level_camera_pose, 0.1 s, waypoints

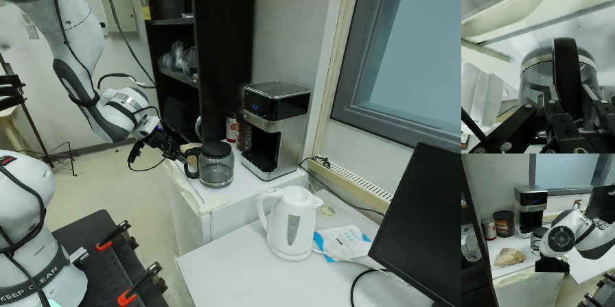R -180 452 753, 68 72 10, -15 0 99, 28. Camera 576, 0 50 87, 100 0 0
R455613438568572510485500599028

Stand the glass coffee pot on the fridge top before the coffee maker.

R455613439569572509486500599000
